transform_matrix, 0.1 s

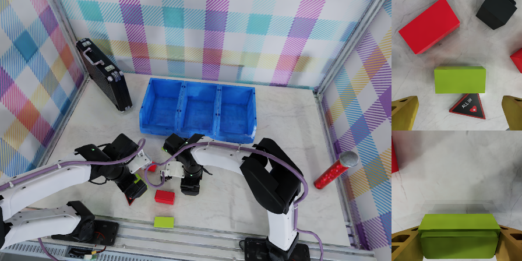R 201 -17 27, 2 0 -100, 100 0 2, 63. L 170 186 59, 19 -18 -96, -65 -76 1, 86. Camera -128 -44 833, 57 4 -82, 10 -99 2
right matrix: 0.003 1.000 0.018 0.201 1.000 -0.003 0.000 -0.017 0.000 0.018 -1.000 0.027; gripper: 0.063
left matrix: 0.735 -0.650 0.192 0.170 -0.625 -0.760 -0.180 0.186 0.263 0.012 -0.965 0.059; gripper: 0.086

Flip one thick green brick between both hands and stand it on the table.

right matrix: 0.003 1.000 0.001 0.199 1.000 -0.003 -0.026 -0.018 -0.026 0.001 -1.000 0.016; gripper: 0.055
left matrix: 0.731 -0.652 0.204 0.174 -0.627 -0.758 -0.179 0.182 0.271 0.004 -0.962 0.041; gripper: 0.087
